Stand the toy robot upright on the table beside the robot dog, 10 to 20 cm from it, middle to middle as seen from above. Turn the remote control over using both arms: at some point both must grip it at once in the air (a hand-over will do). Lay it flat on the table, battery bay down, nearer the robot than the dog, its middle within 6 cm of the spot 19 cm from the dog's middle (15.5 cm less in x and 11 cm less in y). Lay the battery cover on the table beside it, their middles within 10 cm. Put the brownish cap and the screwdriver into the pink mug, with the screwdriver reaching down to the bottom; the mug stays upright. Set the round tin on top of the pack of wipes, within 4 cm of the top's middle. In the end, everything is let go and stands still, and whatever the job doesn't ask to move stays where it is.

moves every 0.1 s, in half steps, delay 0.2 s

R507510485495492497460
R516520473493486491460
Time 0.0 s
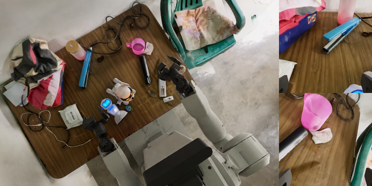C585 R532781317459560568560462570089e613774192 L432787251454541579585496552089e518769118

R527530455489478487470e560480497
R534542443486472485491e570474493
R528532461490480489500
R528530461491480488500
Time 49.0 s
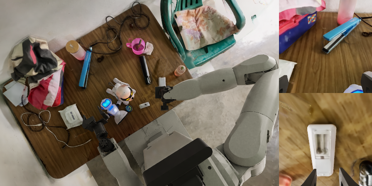C585 R535811280499598520400499499027e636726292 L432787251454541579585496552090e518769118

R510518487
R511516490497498498500
R504506498
hold
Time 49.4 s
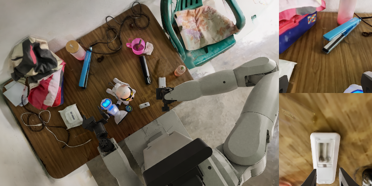C585 R536814278499598518400499497027e638728290 L432787251454541579585496552090e518769118

hold
hold
R501510503500500500536
R502520504500502500536
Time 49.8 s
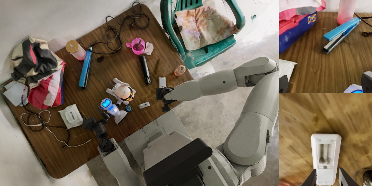C585 R536814279499598518400499496027e638728289 L432787251454541579585496552090e518769118

R506530506500504500523
R504532505500504500505
R505530503
R501524503
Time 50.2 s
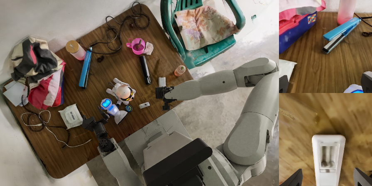C585 R538818280499598518400499498062e638728289 L432787251454541579585496552090e518769118

R497520501
R497516501
R497516501
R500516500e499514490
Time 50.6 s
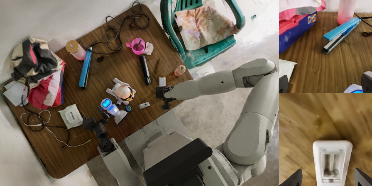C585 R538823281499598518400500499063e638730288 L432787251454541579585496552090e518769118

R499514502e500514488
R501512494
R499510497
R496504500
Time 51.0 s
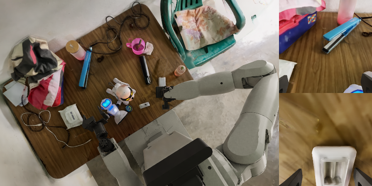C585 R539826281500598518400500499063e638731287 L432787251454541579585496552090e518769118

R496502500
hold
hold
R498500499500500500460
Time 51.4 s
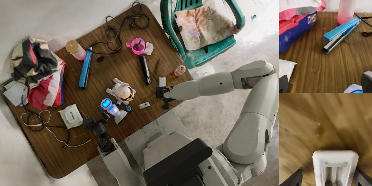C585 R539826281500598518400500499063e638732286 L432787251454541579585496552090e518769118

R498500499500500500460
R500500500500500500460
R500500500500500500460
R500500500500500500460
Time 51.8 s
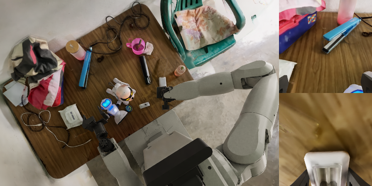C585 R538826281500598518400500499045e638732286 L432787251454541579585496552090e518769118

R500500500500500500460
hold
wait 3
R499474497 L511500497503506499479
R499450495 L522500495505512499479
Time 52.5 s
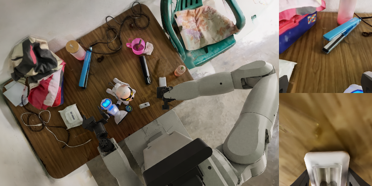C585 R538826281500598518400500499045e638732287 L432787251454541579585496552090e518769118

R493428489492504505490 L528502491507516500489
R488420488485506510490 L531504488507516500500
R491428495486508508490 L528502491507514500500
R490444485478508510490 L537502489507518500500
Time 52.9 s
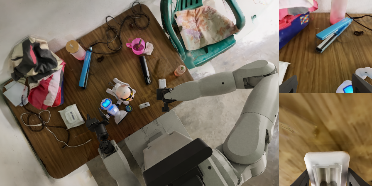C585 R537818277498599513400498500045e639730287 L436788251460538584589494545067e517767114

R485452475469510512490 L545502487510524499500
R481460473467512515490 L550504483512526500500
R483466474467512515490 L551506482512526500500
R487476471466512514490 L551506484512526500500
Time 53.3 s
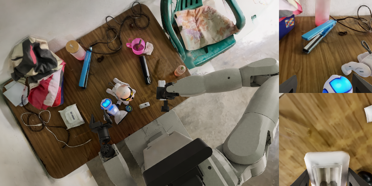C585 R534807274491599496401491507045e643725288 L443787249472532591594491532067e514764107

R488480469467512513490e519500484 L551506484510526499500
R484480472468512514490e518502483 L550504483510526499500
R486484468466514514490 L550504483513526498500
R490484466465512512490 L551506484513526498500
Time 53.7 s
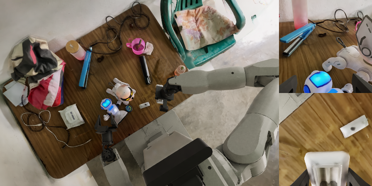C585 R530801268480595476403484517045e645724287 L452787247487525596598489516067e511761099

R489484472467512513490 L551508484510526499500
R482480475467512515490 L551504484510526499500
R485480475466514514490 L549502485512526500500
R487482471467512513490 L549504485513526498500
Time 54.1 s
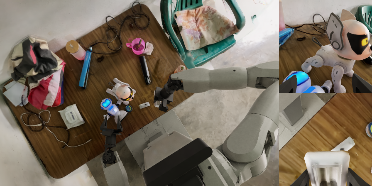C585 R526797261467582454407480531045e648724284 L463787244508515599599488494067e506757094

R486482473467512513490 L549506485513526498500
R483480474466512514490 L549504485512526500500
R481480473466514514490 L549502485512526500500
R481480473466514514490 L549502485513526498500
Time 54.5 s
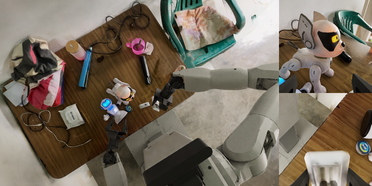C585 R522793255455566439412480543045e650725282 L474787241526506596596488475067e501756091

R483480471466512514490 L545502487513526498500
R481480473466512514490 L545502487512526500500
R480478472466512514490e502528473 L545500487512526500500
R480478472466512514490e500530472 L545500487513526501500
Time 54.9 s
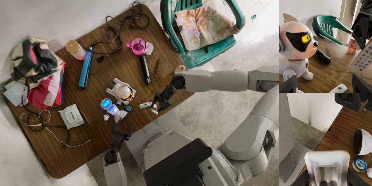C585 R519788250444545431419484556045e651727279 L484788238543498590590490457067e496756091

R483480466464512513490 L547500488514526499500
R487486464467510513490 L541500490512522500500
R486486473472510511490 L533500492510518499500e469504509
R486488480478508510490 L527500493509516501500e472504509
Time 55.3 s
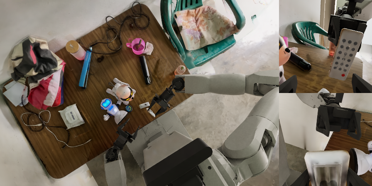C585 R515783245434522428425490565045e651732275 L494788235559490580580494441067e490757092

R493492489488504504490 L515502495504510500500
R493492491491504504490 L511500497504508500500
R492490493490504505490 L512500496504508500500
R493490491487504506490 L514500497504508500500
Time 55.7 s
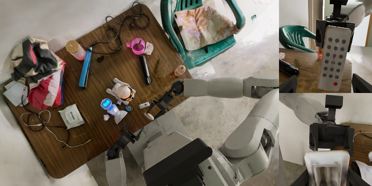C585 R513782242430509429428495570045e651735272 L499788233566486574574497433067e486758094

R495492490488504504490 L514498497504508500500
R493492491488504504490 L514498497504508500500
R495492490488504504490 L514500497505508499500
R495496492493502503490 L508500498503506499500
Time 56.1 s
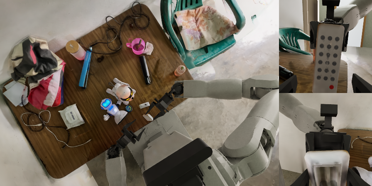C585 R512780240428502430430498572045e650737271 L502788233570484570571499429067e485758095

R497498493 L504500500
R497498501
R499496502
hold
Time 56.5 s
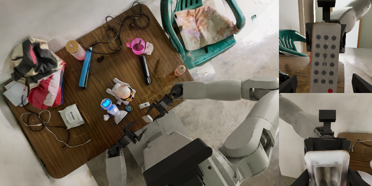C585 R511779239427498431431499573045e650738270 L503788232572483568569499427067e485759095

L506498506
L514498511
L521500520501500498500
L522500522
L517498522
L508500514
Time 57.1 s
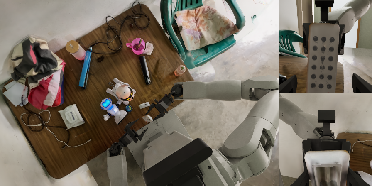C585 R511779239427498431431499573045e650738270 L506788234572482567568500426067e485760097

L507502511
L510504511
L512504512
L511504513
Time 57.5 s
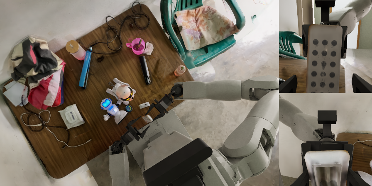C585 R511779239427498431431499573045e650738270 L508788237572482567568500427067e487761099

L511504513
L507502511
L503502507
hold
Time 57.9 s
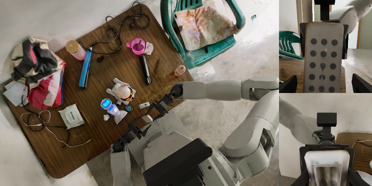C585 R511779239427498431431499573045e650738270 L510788238572482567568500427067e488763100

hold
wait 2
L500500500500498500460
L500500500500498500460
L500500500500500500460
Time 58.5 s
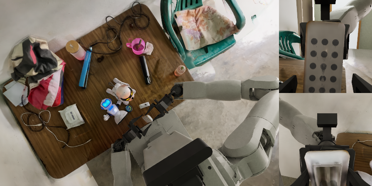C585 R511779239427498431431499573045e650738270 L511788239572482567568500427061e489763101

L501500498500500500460
L500500500500500500460
L501500498500500500460
hold
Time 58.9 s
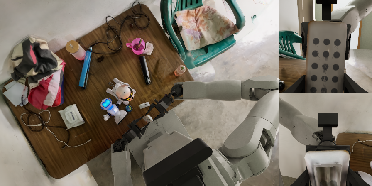C585 R511779239427498431431499573045e650738270 L511788239572482567569500427045e489763101

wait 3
R499502502500502500522
R499500502499502502522
R499500502500500500520
R503502495
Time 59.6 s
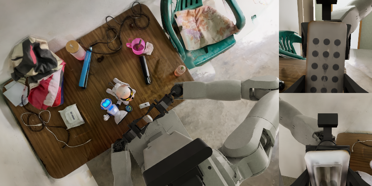C585 R511779239427498432432499573053e650738270 L511788239572482567569500427045e489763101

hold
hold
hold
hold
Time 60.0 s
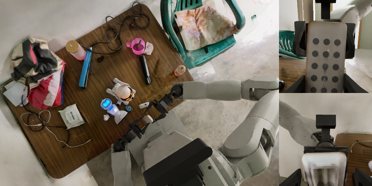C585 R511779239427497432432499573064e650738270 L511789239572482567569500427045e489763101

hold
R517504515
R533510531
R550508544506502494500 L499504502497502505490
R564508553511502486500 L499508502494502510490
R560502548513502487500 L497508501493504512490
R560494541516500484500 L495510501489506519490
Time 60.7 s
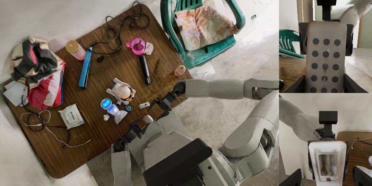C585 R517781244427500431431500573064e653734271 L511790239572484567568500427045e488763101

R561488539521500477500 L493520503485508526490
R544486528516500484500 L493512503489506522490
R547486535519502484500 L491510504489506522490
R558490539521502480500 L493516503485506526490
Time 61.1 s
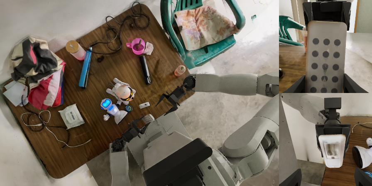C585 R529780250428516432431501573064e662720273 L511793239576500565565502424045e485762100

R545488527516500484500 L495512501488506521490
R525492520510500492500 L491510504488506521490
R505500510 L493518503484508527490
R494498499 L493522503482510534490
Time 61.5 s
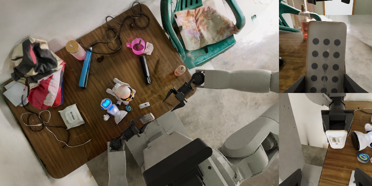C585 R538778256430531435432500573064e668708274 L509796239577517561561504421045e480762101

L490518505483508532490
L490520505482510534490
L490520505480510533490
L487518506480510533490
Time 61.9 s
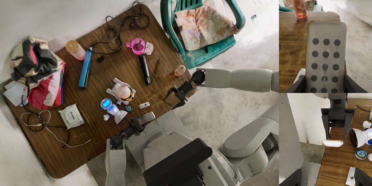C585 R538778257430532436432500573064e668707274 L509801240574541553556506417045e473762104

L486518508482510534490
L488520504483510532490
L487522506483510532490
L486524508480508533490
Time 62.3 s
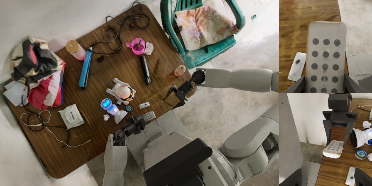C585 R538778257430532436432500573064e668707274 L507806240566564540548505413045e465764110

L485526510480508533490
L484530511482508534490
L482536510482510534490
L485538510488506523490
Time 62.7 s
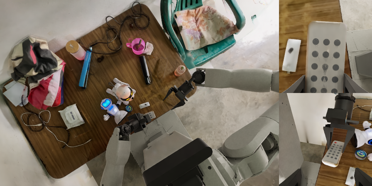C585 R538778257430532436432500573064e668707274 L506812240551582526541503409045e459766119

L487530511495502513490
L490526505498500508490
L496526500496502507490
L500520500497502505490
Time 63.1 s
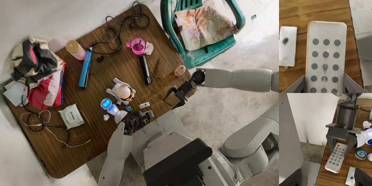C585 R538778257430532436432500573064e668707274 L504819241540590517537501407045e455767127

L497514505
L495512504498500503490
L499514502497500505490
L499510502e514506504
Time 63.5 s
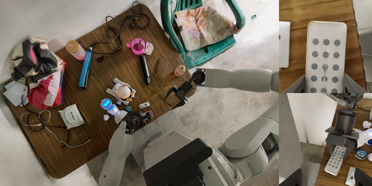C585 R538778257430532436432500573064e668707274 L503822240537591515536501407045e455768128

L499506502e515506502
L501506503
L501506498
hold
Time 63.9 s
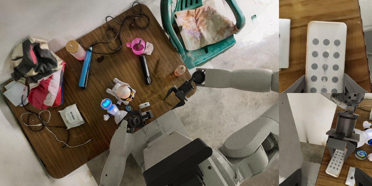C585 R538778257430532436432500573064e668707274 L503824241535593515537501407045e456769129

hold
hold
L501500498498502499516
L501500498498502499516
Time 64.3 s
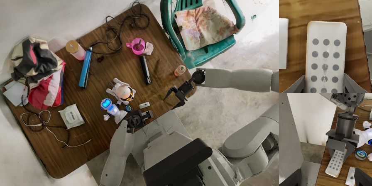C585 R538778257430532436432500573064e668707274 L503825241535593514536501407045e457769129

L500500500499500502515
hold
hold
hold
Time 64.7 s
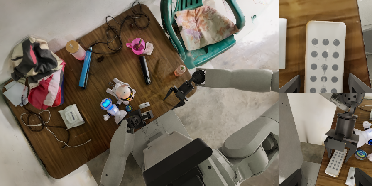C585 R537778257430532436432500573064e668707274 L503825240535593514536500407059e457769129

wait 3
L500474500
L499450502
L474422505503510499500
L444412504504520500500
L411418505505530503500
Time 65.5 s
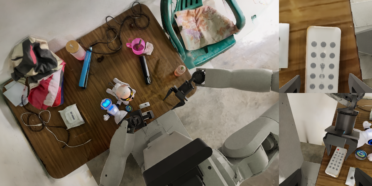C585 R538778257430532436432500573064e668707274 L504819240536593512535499406059e454768130

L393430508507534504500
L404446508505530503500
L417458506502526504500
L427462505501526503500e427452521
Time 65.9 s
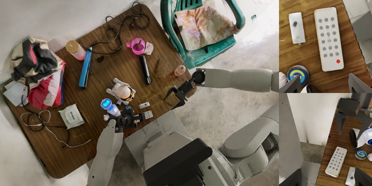C585 R538778257430532436432500573064e668707274 L489804241538592507516501401059e440761133

L457476505502516501500e441460516
L442480514502516504500
L432480520503522502500
L436478517502524501500
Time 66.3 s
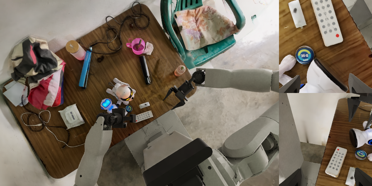C585 R538778257430532436432500573064e668707274 L478798242538593502501502400059e428754137

L431482529505524503500e443456536
L428488534503528502500e441452544
L429490537503528502500e447456545
L425494548505526503500
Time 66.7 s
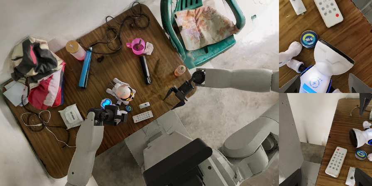C585 R538778257430532436432500573064e668707274 L467795245538593497484503401059e421749142

L429498553505526503500
L442506549503524502500e474476555
L455512548501524498500e474474559
L451510547503526499500
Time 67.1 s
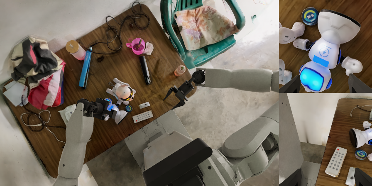C585 R538778257430532436432500573064e668707274 L453795253535593492466505406059e415744151

L443500552506520501500
L460500539503514502500e480474541
L485514521502514501500e480474533
L493522512503514499500
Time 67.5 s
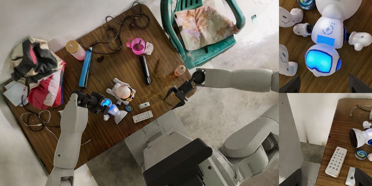C585 R538778257430532436432500573064e668707274 L445798261534593487452505412059e412741160

L489514514504512500500
L492516509500508500500e491486515
L499514506501508498500e487480518
L497508510503508499500
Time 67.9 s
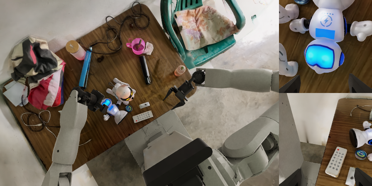C585 R538778257430532436432500573064e668707274 L443802262532593485444506417059e410738164

L490504513504506500500
L493512508502506501500
L498510503501506498500e491486511
L503506502e489484510
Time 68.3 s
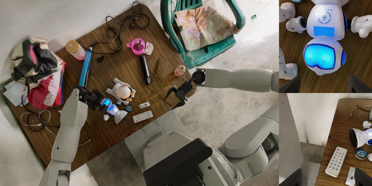C585 R538778257430532436432500573064e668707274 L443804263531594484440506420059e408736166

L497496505
L492490509
L495494504
hold
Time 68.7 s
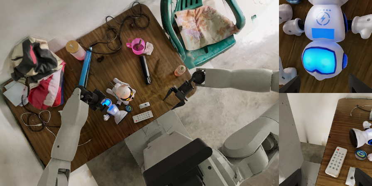C585 R538778257430532436432500573064e668707274 L444806263531593483438506422059e408735168

hold
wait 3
L503510499500500500531
L507520497500500500531
L510536495499500502520
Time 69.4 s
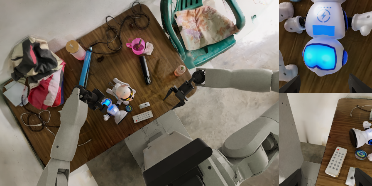C585 R538778257430532436432500573064e668707274 L443806264531593483438507422059e407734168

L515546490
L516534493
L517530491e502502501
L510528495e501500503
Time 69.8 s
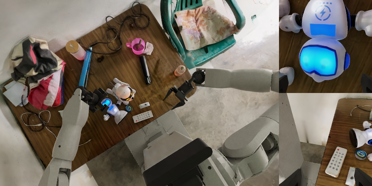C585 R538778257430532436432500573064e668707274 L444811263531594484439507421090e408736167

L504526498
L500514500
L507514500
L507516500
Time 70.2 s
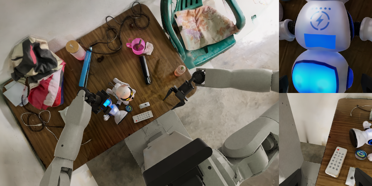C585 R538778257430532436432500573064e668707274 L446816261531593483439506421090e409737167

L508518498
L508518495
L508518495
L508518495
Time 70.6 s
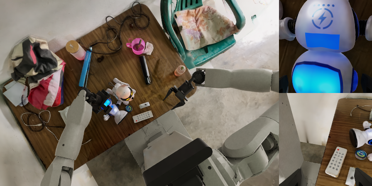C585 R538778257430532436432500573064e668707274 L447818262531594484439507421090e410738168

L507514497
L505508499
L503504499
hold
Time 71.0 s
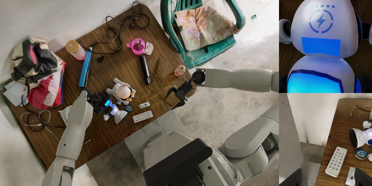C585 R538778257430532436432500573064e668707274 L448821261531594483439507421090e411739168

hold
L502502501500500500460
L503502499500500500460
L500500500500500500460
L500500500500500500460
